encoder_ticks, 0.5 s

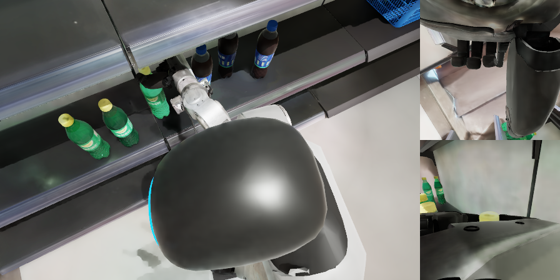R joints -31 -6 -56 -48 -14 71 -16, 230 -433 230, 92 -39 -8, -39 -92 -4, 27, tips -43 81 193, -44 123 200, -40 77 130, -64 82 125, -80 90 121. L joints -8 25 -13 9 0 -22 46, 310 195 156, 84 -52 -15, 54 81 24, 104, tips 6 43 197, 11 170 209, 21 89 128, 40 92 130, 61 100 128. Camera 114 28 785, -6 -38 -92, -99 14 0
1690,1975,1414,1497,1888,2858,1871,27,-43,81,193,-44,123,200,-40,77,130,-64,82,125,-80,90,121,1957,2328,1899,2146,2053,1803,2571,104,6,43,197,11,170,209,21,89,128,40,92,130,61,100,128

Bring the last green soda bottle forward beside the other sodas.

1846,1974,1323,1469,2020,2737,2091,10,-43,81,193,-44,123,200,-40,77,130,-64,82,125,-80,90,121,1957,2328,1899,2146,2053,1803,2571,104,6,43,197,11,170,209,21,89,128,40,92,130,61,100,128
